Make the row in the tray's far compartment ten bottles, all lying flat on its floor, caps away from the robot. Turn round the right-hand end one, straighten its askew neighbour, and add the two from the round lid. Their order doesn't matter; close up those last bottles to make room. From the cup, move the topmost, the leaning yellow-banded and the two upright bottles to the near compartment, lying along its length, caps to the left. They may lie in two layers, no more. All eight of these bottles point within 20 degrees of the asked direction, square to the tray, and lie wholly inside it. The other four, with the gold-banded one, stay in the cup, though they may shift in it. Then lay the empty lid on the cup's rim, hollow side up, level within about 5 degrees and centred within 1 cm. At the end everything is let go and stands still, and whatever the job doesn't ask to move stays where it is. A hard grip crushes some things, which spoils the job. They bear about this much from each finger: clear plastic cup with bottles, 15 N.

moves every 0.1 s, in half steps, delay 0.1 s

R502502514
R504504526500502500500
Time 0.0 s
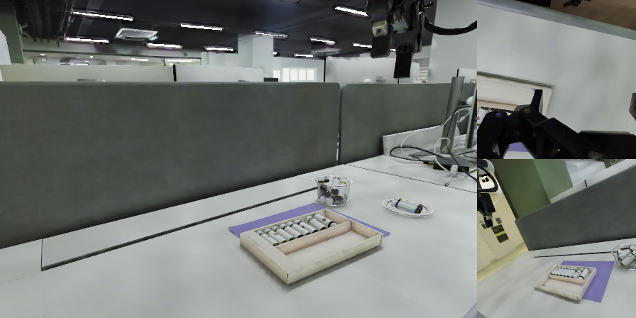C513 R553496349485596478430474433083e640409273

R510526563502506499500
R514546598504508500500
R518576631506510500500
R520600647506510498500
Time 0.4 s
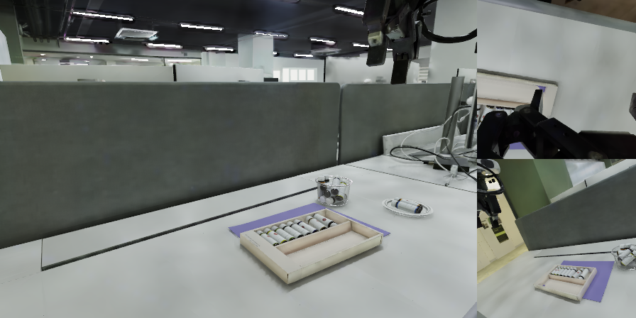C513 R554499356483596479428474436083e637408277

R520618651504510499500
R518626652504510499500
R516630647504510499500
R511632644504512500500
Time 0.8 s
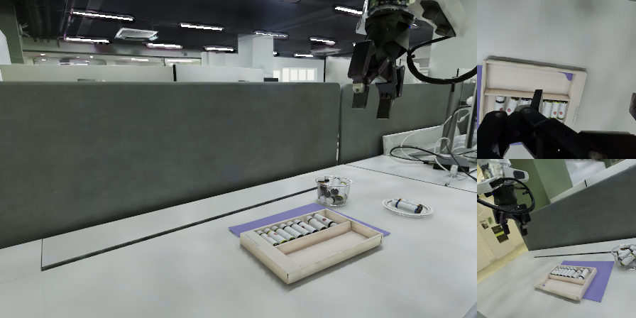C513 R558516375482597483424475440083e627406291

R507634641504512500500
R507636640504512500500
R506640638505512502500
R505644636505512502500
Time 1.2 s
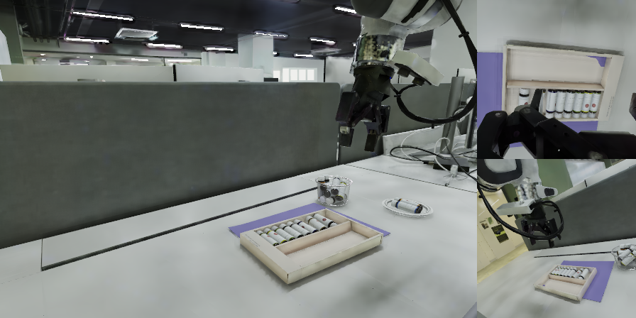C513 R561535393481597486420476445083e614409309

R505648630505510502500
R502650624505510502500
R497638605505510502500
R490624588505508502500
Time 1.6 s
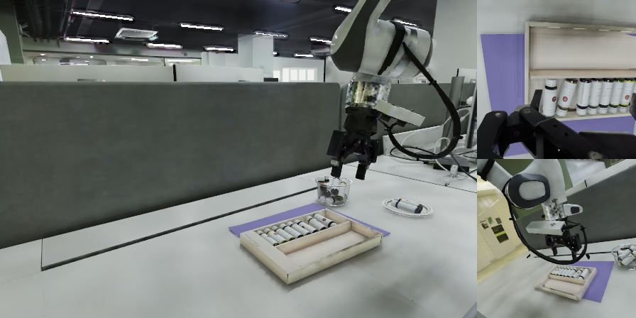C513 R563556408480597488416477450083e603417326

R487592564503506503500
R484562547504504505500
R486530536504502505500
R490510528504500505500
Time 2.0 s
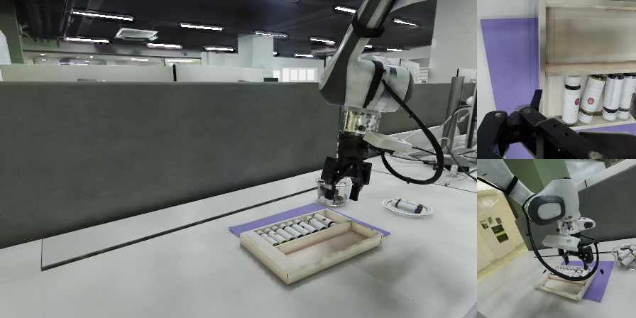C513 R563570415481597489415478453083e596426338

R491498521504500505500
R492496518504500505500
R493496514
R494498513
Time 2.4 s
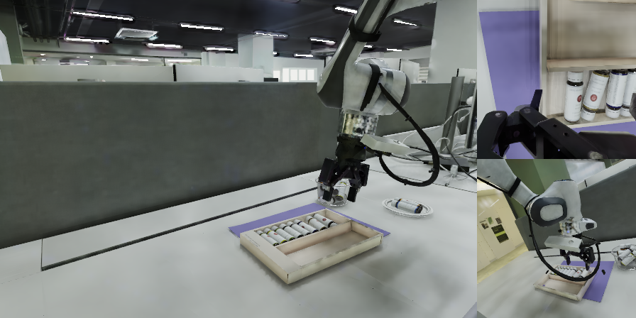C513 R562571416480597489415477453083e596428339

R496500512
R499500509
R500502504
hold
